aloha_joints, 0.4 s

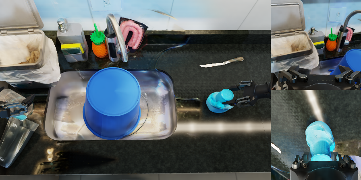R joints -87 -29 32 84 -111 -2 63, 463 -385 245, 20 54 -82, -94 35 1, 54. L joints 39 69 6 -131 -132 3 23, 418 332 418, 77 -22 -60, -25 -97 3, 103. Camera 153 -15 1019, 40 -1 -92, -1 -100 1
[0.674, 1.198, 0.099, -2.294, -2.311, 0.051, 0.396, 1.00, -1.514, -0.505, 0.551, 1.473, -1.944, -0.038, 1.096, 0.52]

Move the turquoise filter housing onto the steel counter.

[0.674, 1.198, 0.099, -2.294, -2.311, 0.051, 0.396, 1.00, -1.547, -0.500, 0.560, 1.469, -1.949, -0.056, 1.075, 0.13]
